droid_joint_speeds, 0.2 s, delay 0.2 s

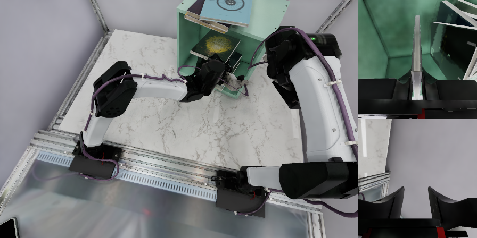R joints 12 82 90 -89 51 -20, 238 -396 304, 26 -74 -62, 34 -53 78, 51. L joints -56 126 91 23 -35 83, 445 -112 204, 93 -33 -18, -17 5 -98, 14. Camera -93 -68 717, 41 9 -91, 21 -98 0

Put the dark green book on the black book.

[0.00, 0.00, 0.00, 0.00, 0.00, 0.00, 0.43, 0.02, 0.17, -0.02, 0.19, 0.02, 0.00, 1.00]
